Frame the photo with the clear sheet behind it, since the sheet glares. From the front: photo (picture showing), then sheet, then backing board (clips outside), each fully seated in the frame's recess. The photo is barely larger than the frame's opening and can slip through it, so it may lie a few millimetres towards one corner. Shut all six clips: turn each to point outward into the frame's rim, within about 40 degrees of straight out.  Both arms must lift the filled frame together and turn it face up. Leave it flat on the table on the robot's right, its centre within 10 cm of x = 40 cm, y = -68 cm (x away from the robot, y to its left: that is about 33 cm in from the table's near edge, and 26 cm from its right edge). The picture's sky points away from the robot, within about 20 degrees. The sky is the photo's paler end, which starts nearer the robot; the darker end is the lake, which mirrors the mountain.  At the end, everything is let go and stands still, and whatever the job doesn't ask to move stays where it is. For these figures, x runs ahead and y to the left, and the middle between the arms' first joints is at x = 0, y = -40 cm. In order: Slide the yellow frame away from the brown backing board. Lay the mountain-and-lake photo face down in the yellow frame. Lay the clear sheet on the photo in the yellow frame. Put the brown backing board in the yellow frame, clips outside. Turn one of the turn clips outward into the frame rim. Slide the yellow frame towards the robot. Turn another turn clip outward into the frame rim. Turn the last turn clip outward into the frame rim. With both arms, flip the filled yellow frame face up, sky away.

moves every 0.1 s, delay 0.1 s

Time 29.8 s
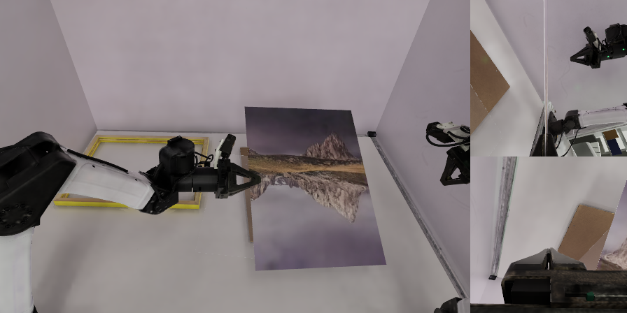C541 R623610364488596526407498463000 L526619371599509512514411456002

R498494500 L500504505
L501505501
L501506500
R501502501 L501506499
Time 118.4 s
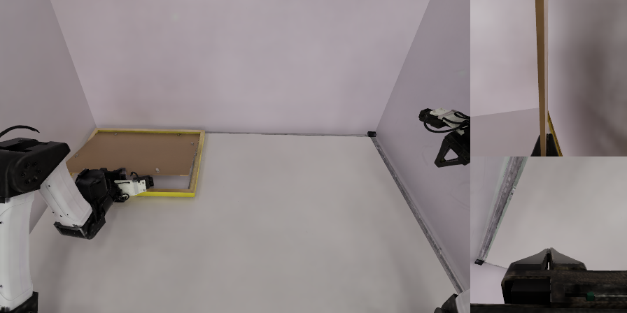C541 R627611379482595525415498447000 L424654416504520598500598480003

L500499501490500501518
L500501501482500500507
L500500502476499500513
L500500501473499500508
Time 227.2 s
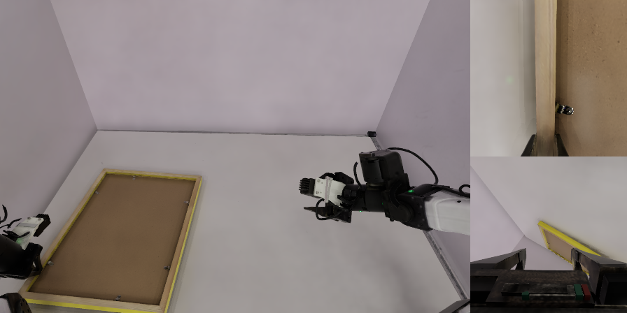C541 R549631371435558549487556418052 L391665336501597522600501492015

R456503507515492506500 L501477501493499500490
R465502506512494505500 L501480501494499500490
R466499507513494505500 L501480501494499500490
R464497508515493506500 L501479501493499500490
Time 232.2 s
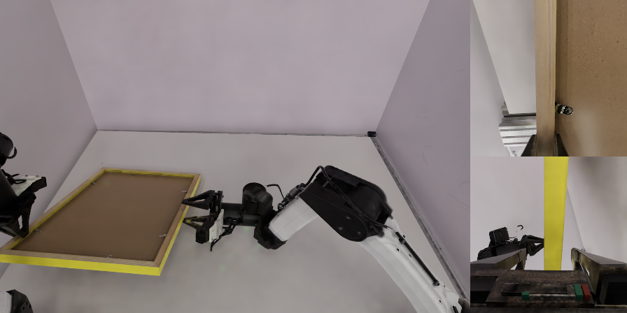C541 R473645366400502506500596471052 L391639342499600493600500493015

R490508506497503497500
R490508506497503497500
R492508506498503497500
R496509505497503497500
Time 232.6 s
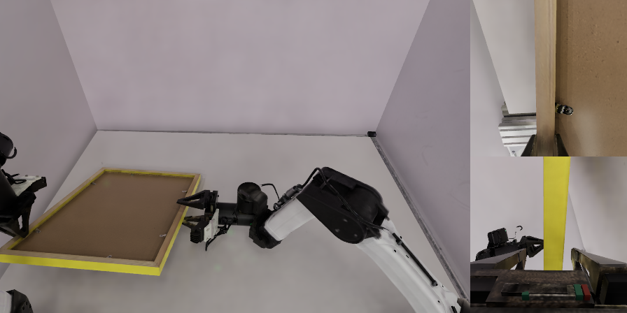C541 R470645366400502506500596471052 L391639342499600493600500493015

R498509505497503497500
R499509505498503497460
R499508505498503498460
R499508505498503498462
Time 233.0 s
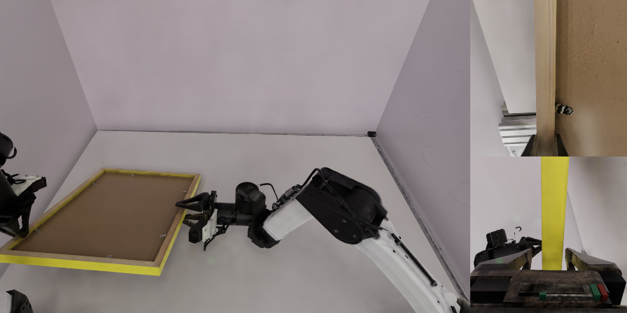C541 R469646366400503506501596470029 L391639342499600493600500494015

R500505505498503498481
R500505505499503498481
R500505505499503498480
R500504504499503498490
R500504504499503498490
R500504504499503498490
R500504504499503499490
R500504504499503499490
R500504504499503499490
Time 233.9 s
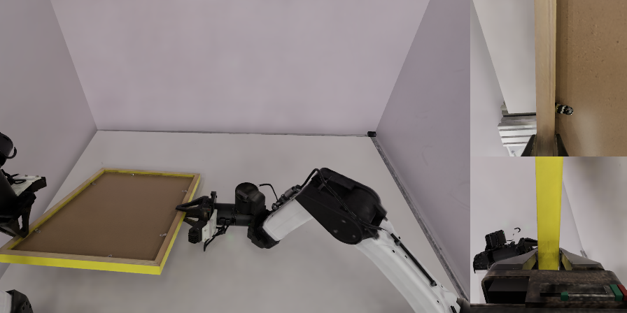C541 R469646367400503506501595470021 L391639342499600493600500494015

R500504503499502499490
R500504503
R500503502
R501503502
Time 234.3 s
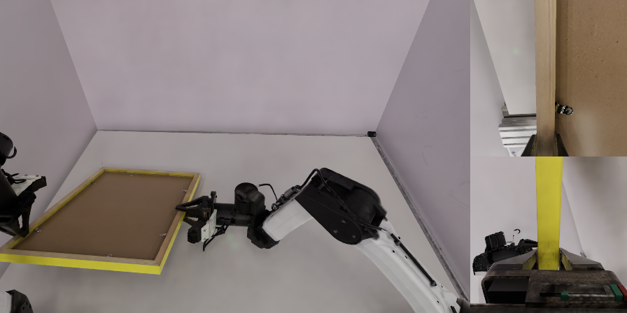C541 R469647367400503507501596470021 L391639342499600494600501494015

R501503501
R501503501 L501500498
R503491501 L503489498
R505480502 L505477499
R518474505 L518471500
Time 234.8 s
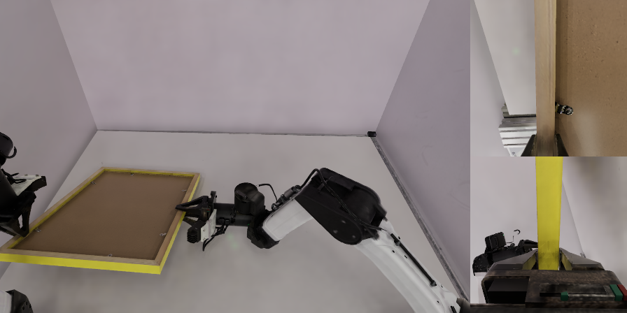C541 R469646367400503508501595470021 L391639343499600494600501494015

R531468507 L531467502499499499490
R536470506 L537474502
R542476506501497500490 L543483503
R545481506501495500490 L546489502499498497490
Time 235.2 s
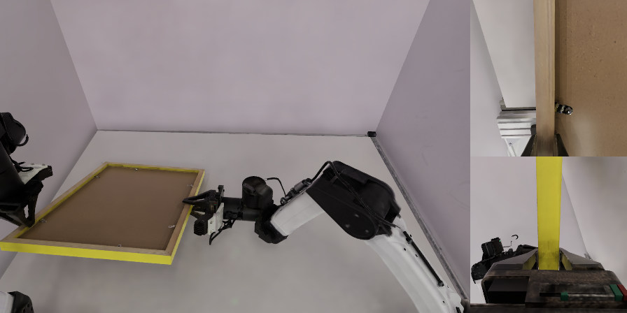C541 R474642370401505511501595468021 L398631344497600494600503494015

R546484505502494501490 L546493503499498497490
R548483505502494502490 L548493505500499497490
R550481505503494503490 L548494508
R549481504504494503490 L546495510
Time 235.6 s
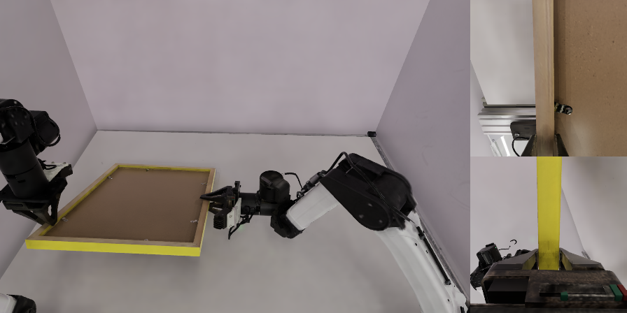C541 R486642373401508510504594465021 L411630344497600492600502498015

R551481504504494503490 L547495511501501498490
R551480505505494504490 L548495512
R550480504505495504490 L546495512502501498490
R551479505506495504490 L547496513503501498490
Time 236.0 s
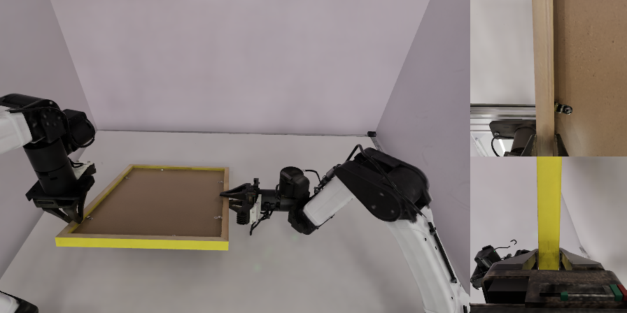C541 R499642375401508507505593464021 L424630345498600491600502500015

R552479505506495504490 L548496513503502498490
R551478505506495504490 L546496514504502498490
R553477506507495504490 L548496516504502498490
R554477506507495504490 L549497515504502498490
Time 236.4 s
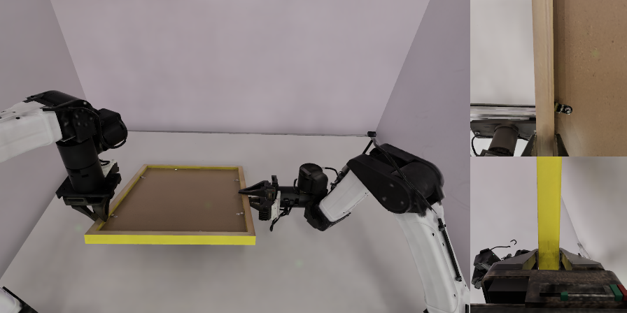C541 R511643378400508505505593463021 L437630347498599490600502502015

R552477505507495504490 L547496515504502498490
R553479504507495505490 L548500514504502499490
R553481503507495504490 L548502513504502499490
R551483502507495504490 L546504513504502499490
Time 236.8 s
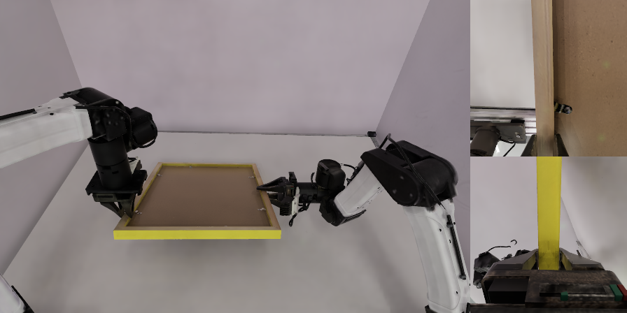C541 R524643382400507504505593463021 L450630349498600491600502503015

R539482499506496504490 L533504511504502499490
R532487498506496504490 L527508510503502499490
R527491497506496504490 L522511509503503500490
R527494497506496504490 L522512510503502500490
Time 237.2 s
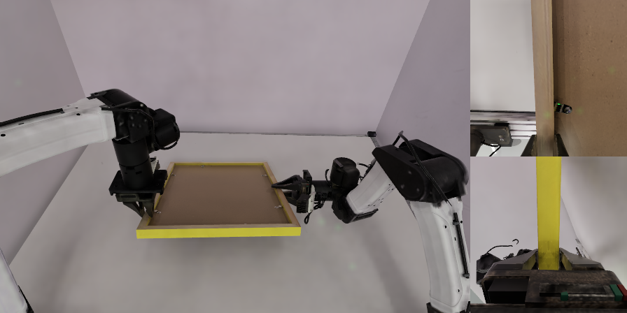C541 R533643384400506503505593463021 L460631350500600491600501504015

R525494497506496503490 L520512510503503500490
R520496496505496503490 L516513509503502500490
R516498494504495502490 L512513507503502500490
R515500494504495502490 L511514507503502500490
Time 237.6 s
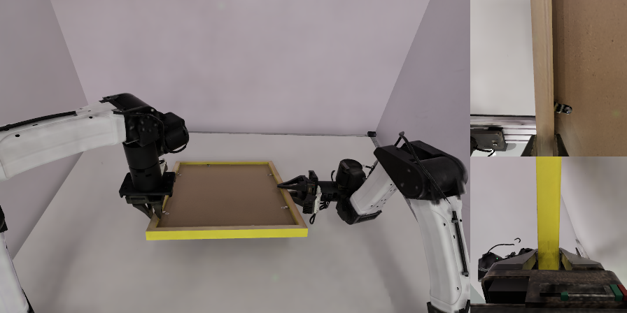C541 R537644385400505504503594466021 L463634351500600492600501503015

R515502494504495502490 L511516507
R515504494503495501490 L511518507
R515505494502495501490 L511519507
R515505493501495501490 L511518506
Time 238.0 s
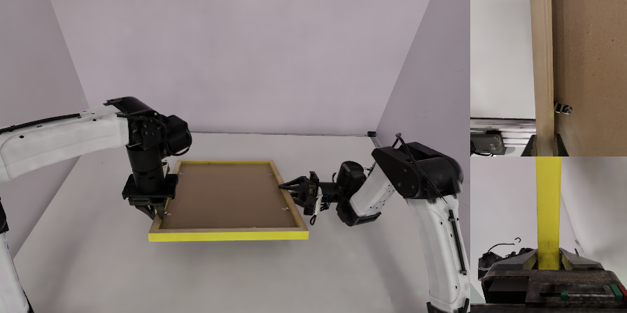C541 R538645385400504504502595468021 L464635352499600493600501503015

R514503492501495501490 L510516506
R513502492500495501490 L509514505
R512501491499495500490 L508512505
R512500491499495500490 L508511505
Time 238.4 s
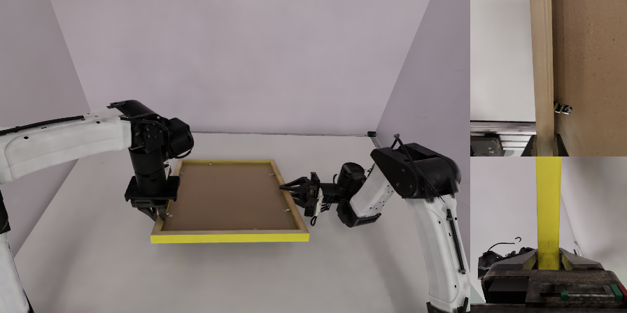C541 R538646386400503505502595470021 L465637352499600494600501503015

R512500491499495500490 L508511505
R511500491499495500490 L507511504
R508500490499495500490 L505509504
R505499490498495501490 L502507502
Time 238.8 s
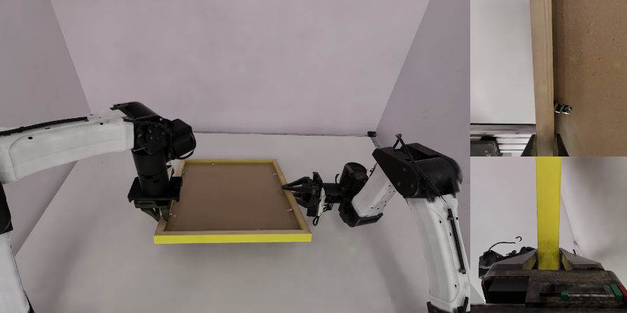C541 R540647386400503505502595470021 L467638353500600494600500502015

R502499490498495501490 L500505502
R500499491498495501490 L498504502
R499498491498496500490 L497502501
R498498492498496500490 L497502501
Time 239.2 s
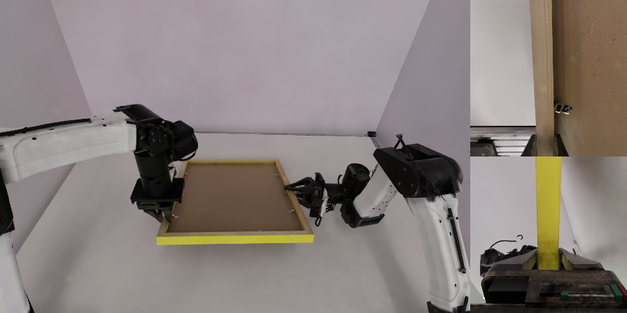C541 R542647386400503504501596471021 L468639353501600494600499502015

R498499493498496500490 L497501502
R497498494498496500490 L497501502
R497499494498497500490 L496501502
R497499495498497500490 L496501502
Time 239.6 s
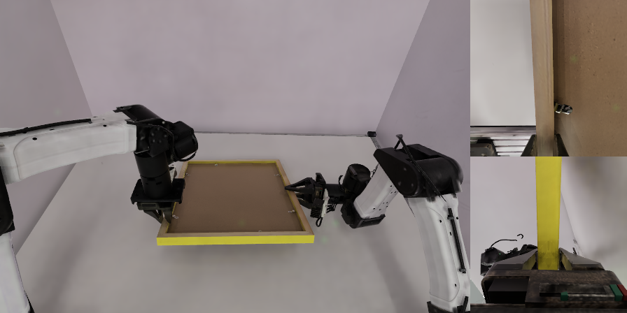C541 R542647385400503504501596470021 L468639352502600494600499502015

R497499495498497500490 L497501502
R498499496498497500490 L497501502
R499499497 L497501502
R499499497 L497501502500500502519
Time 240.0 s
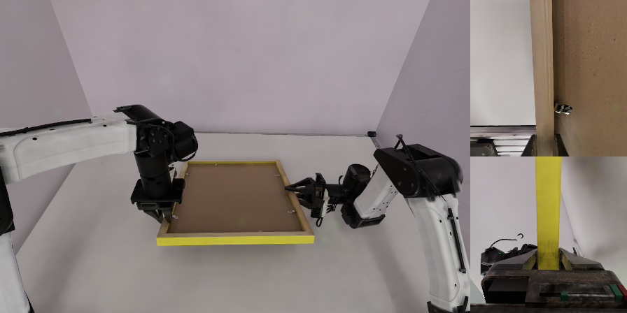C541 R542647385400503504501595470021 L468639352501600493600499501015

R499499497 L498500502500500502519
R499499498 L498500502500499502518
L500498503502497501500
R499500504 L501495504503496499500
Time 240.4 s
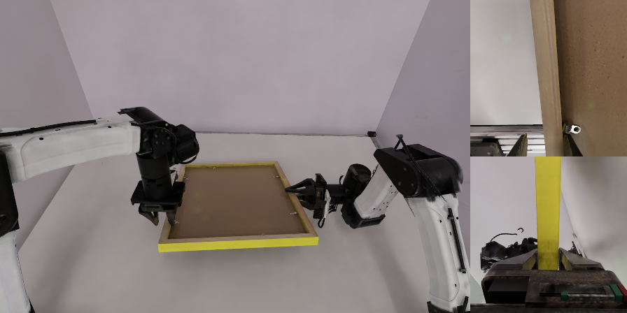C541 R542646383400502499503595469021 L467641352499600491600501498033

R499500506500503500490 L501494504503496499500
R499500505500503500490 L501494504503496499500
R499500505500503500490 L501481504503497499506
R499500505500503500490 L501468505503498499506
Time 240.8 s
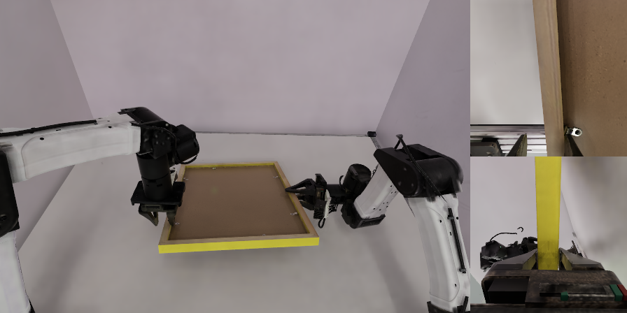C541 R542646383400502499503595469021 L467641352499600491600501499034

R499500505500503500490 L496467506503503491506
R499500505 L489474503502508485500
R499500504 L482486500501513480500
R499500504 L483489502503516476500
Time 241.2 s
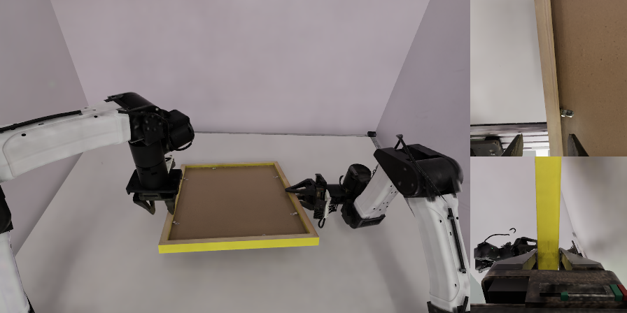C541 R542646383400502499503595469021 L465633354504600496600496498040

R499500504 L491491506506519473500
R499500504 L497494508508521472500
R500500504 L500496511510522472505
R500500504 L500497513512523472505
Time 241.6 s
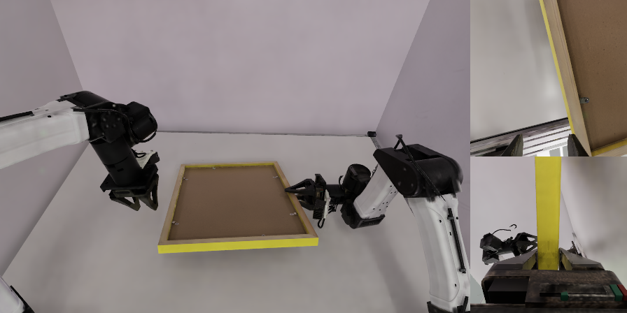C541 R542646383400502499503595470021 L459631356522598498597478486041

R501499504 L502497514515523472505
R501499504 L503497514517523472500
R501499503 L504497515519523473500
R501500503 L505496516521523473500
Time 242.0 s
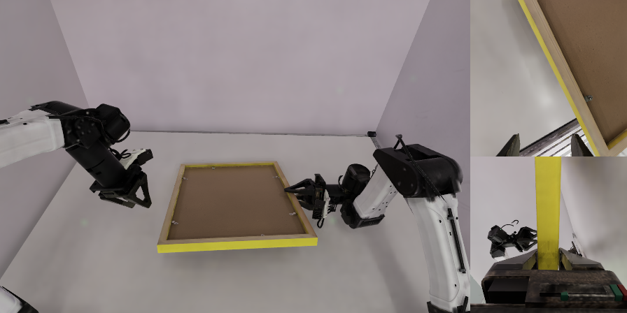C541 R542646383400502499503595469021 L456633359540592502588462470046

R501500503 L505496518523523474500
R501500503 L505496518524523474500
R501500503 L505495518526523475500
R501500502 L506495518527523476500
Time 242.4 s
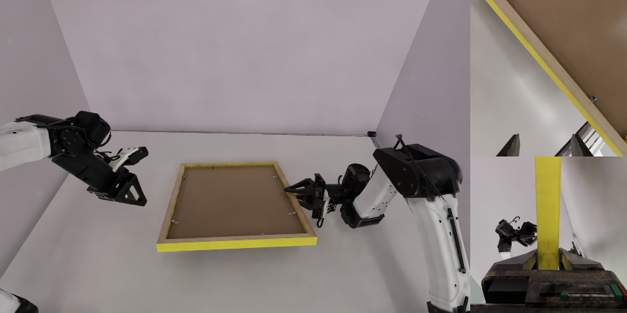C541 R542646383400503500503595469021 L454634364556582508574454451046

L506496517528522477506
L506496518529521477506
L506498517529521478505
L506500518530520479500
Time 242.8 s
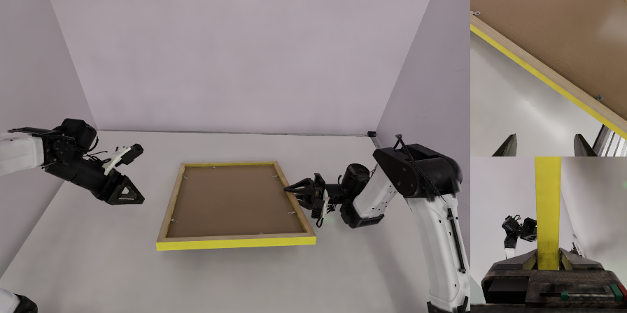C541 R541646384400502500502595469021 L453635368569571514558457431052

L506502517530520480500
L506502516530519480500
L505501516531519481500
L505500515532518481500
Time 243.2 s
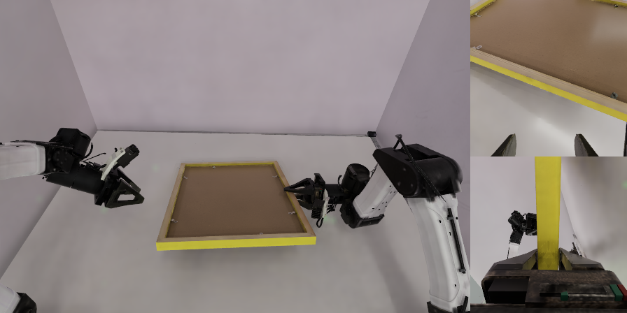C541 R541646384400502500502595469021 L453637373579558518543468415052

L505500514533518482500
L505500512533517482500
L505500511534517483500
L505500510534516484500
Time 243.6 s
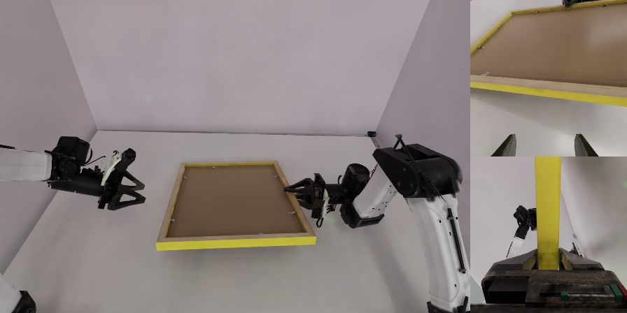C541 R541646384400502500502595469021 L454640378587545520529487405052

L505499509534516485500
L505498508535515485500
L505498507535515486500
L504499505535515486500
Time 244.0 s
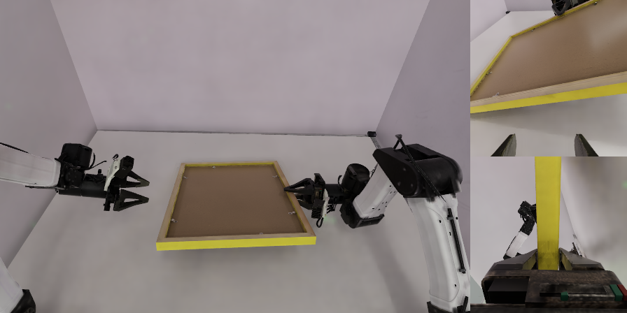C541 R541646384400502500502595469021 L455642381592533521518510402052

L505499504535514487500
L504499503535514488500
L505499501535514489500
L506498500535514489500
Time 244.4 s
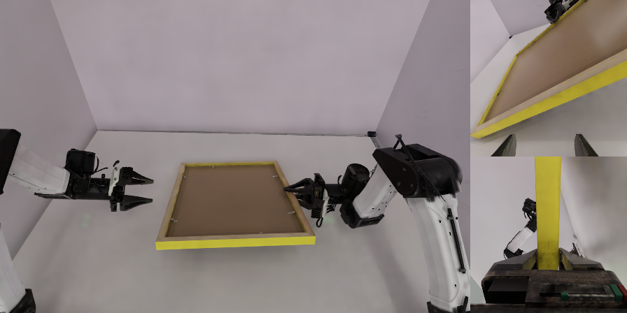C541 R541646384400502500502595469021 L457645384596522520511536407052

L507498498535514490500
L508498497535514490500
L510498493536514492500
L511499492536514493500
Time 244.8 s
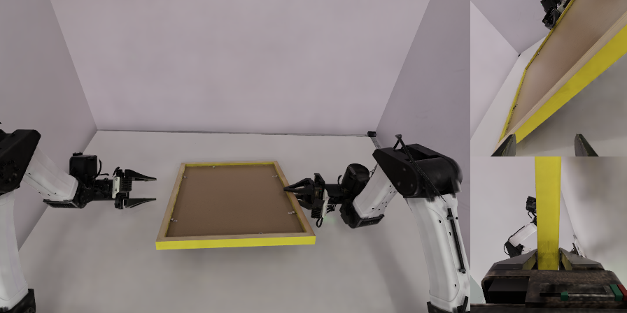C541 R541646384400502500502595469021 L458647387598512518507560420052

L512498490534514494500
L512497489531513495500
L510496490528512495500
L509494491526511496500
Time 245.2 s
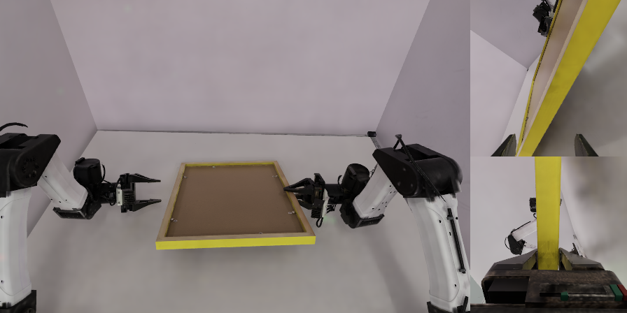C541 R541646384400502500502595469021 L460649387599506514505577436052

L509495492526511497500
L510496491524511498500
L507497491519509498500
L505499491513508499500
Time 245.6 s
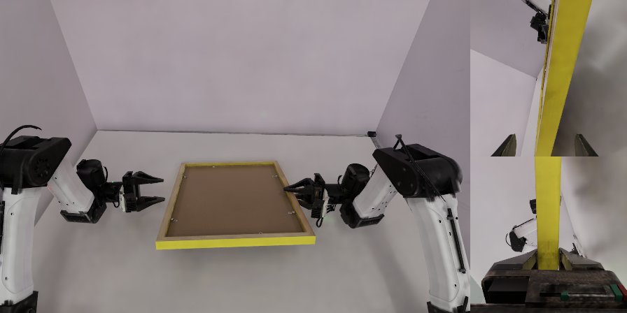C541 R541646384400502500502595469021 L463648387600501509503589455052

L502500491508506499500
L501500491505506499500
L501499492505506499500
L501501492503506499500
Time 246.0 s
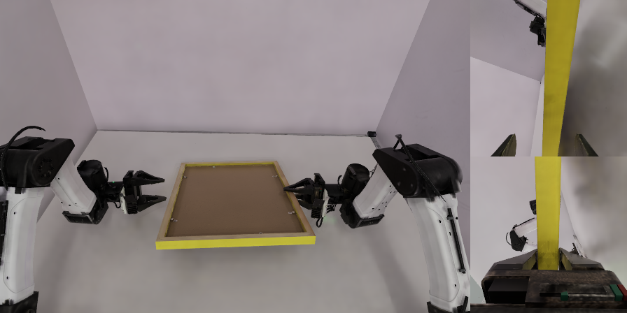C541 R541646384400502500502595469021 L463648386600500508503592462052

L501501493501505500500
L501501495500503500500
L501500497
hold
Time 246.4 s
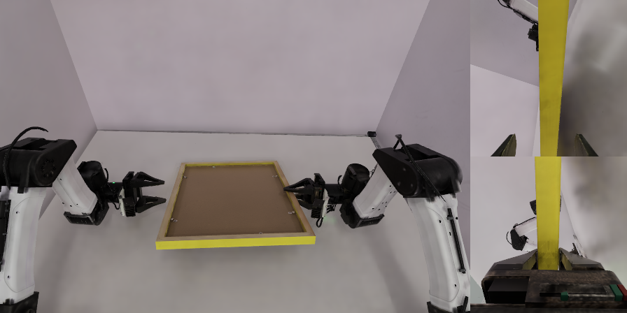C541 R541646384400502500502595469021 L463648384600499503502593463052

hold
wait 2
L507500500
L515499499
L520499499
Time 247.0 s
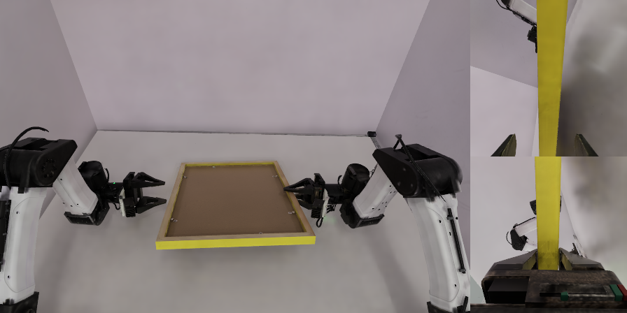C541 R541646384400502500502595469021 L464648383600499502501593463052

L520498501
L515498503501497500500
L508498506501496500500
L507498506501496500500
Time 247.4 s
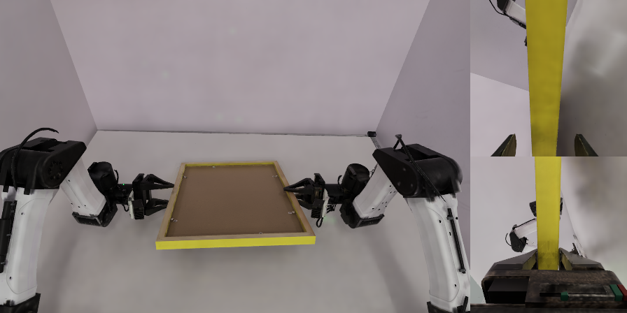C541 R541646384400502500502595469021 L471648381600500499500593463052

L507498506501496500500
L509497505501497500500
L509497505501497500500
L509497505501497500500
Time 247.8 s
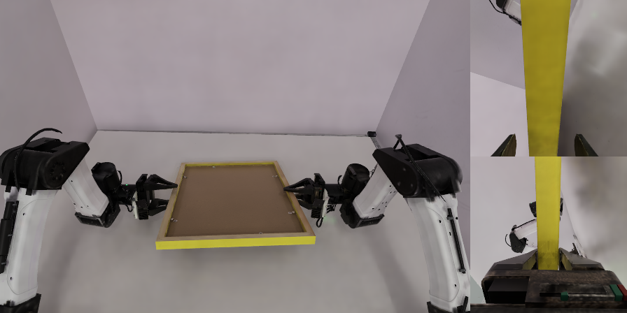C541 R541646384400502500502595469021 L473649381600500500500593462052

L506496506502497500500
L503496507502497500500
L501496507502497500500
L500495507502497500460
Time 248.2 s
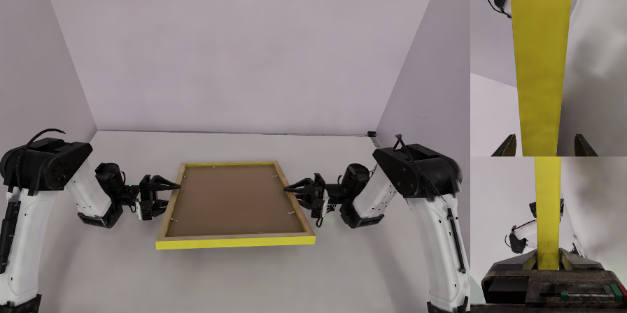C541 R541646384400502500502595469021 L475649381600500500500592462052

L500495507502497499460
L500494507503497499461
L500498505499498500479
L500498505499498500479
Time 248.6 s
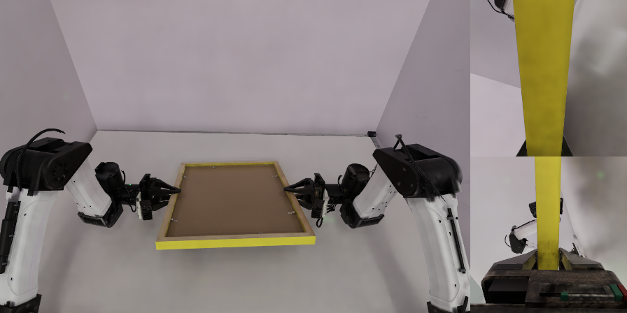C541 R541646384400502500502595469021 L475648381600500500500593464021

L500498505499498500479
L500498505
L500498505
L500498504
L500498504
L500498503
L500498503
L500498503
L500498503
R501477499498500500490 L501475503497498500490
R502454500495500500490 L502452504494499500490
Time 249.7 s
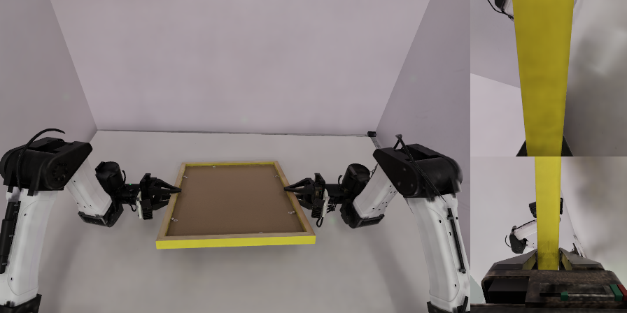C541 R542646384400502501502595469021 L475648382600500500500593464021

R503436499487500500490 L503434504486499500490
R502427499483500500490 L502425503482499500490
R502429499482500501490 L503429501481500500490
R503437499480500501490 L503437502479501500490
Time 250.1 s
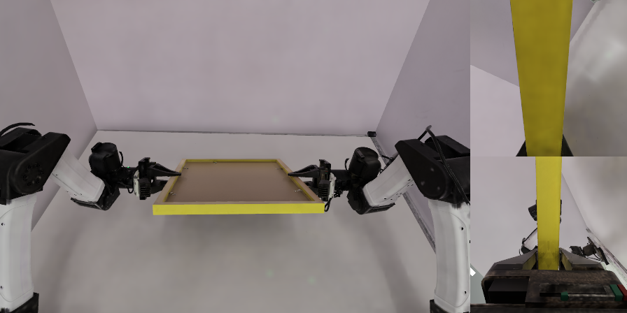C541 R543630385400503501502588452021 L476631383600501501500585447021

R504446500479500501490 L504446503478501500490
R503449500478500501490 L504450504478502500490
R503449501480500501490 L505450503479502500490
R504447501481500502490 L506449503480502499490
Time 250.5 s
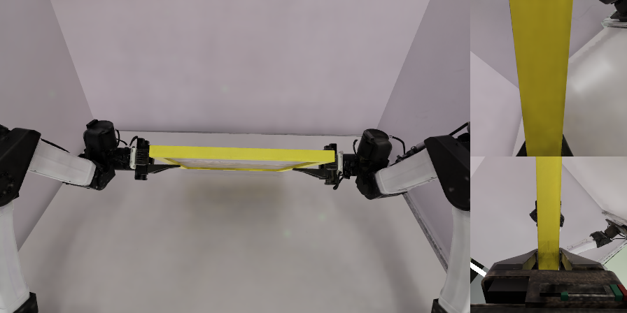C541 R544617386400504502501569428021 L478617385600502500499566424021

R505447501482500502490 L506449503481503499490
R505449500482500502490 L506451502482503499490
R506450500483500502490 L506453503482503499490
R505452499484501503490 L506454501483503499490
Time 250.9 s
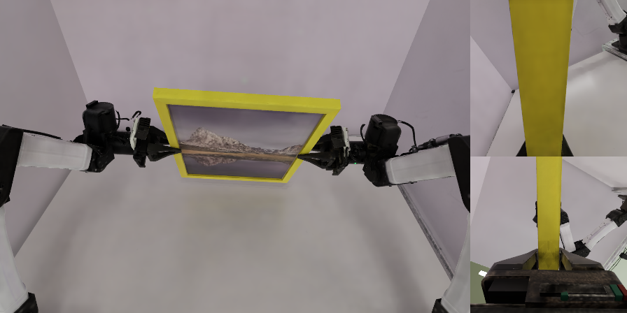C541 R545608388400504502500548412021 L479607388600502499498543410021

R505454499484501503490 L506457501483504498490
R505456500485501503490 L506459501484504498490
R506458501486502503490 L506461501485504498490
R506460501487502503490 L507462501486504498490
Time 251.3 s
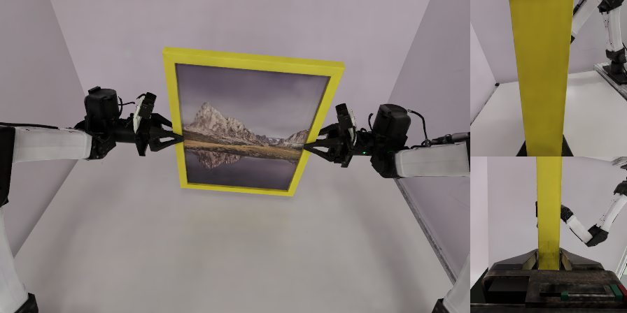C541 R548601389400503502498516401021 L482599390600503498497511401021

R507464500487502503490 L507467501486504498490
R507468500486502503490 L508471502486504498490
R507473501486503503490 L508476503486504498490
R508477502486503503490 L508480505485505498490
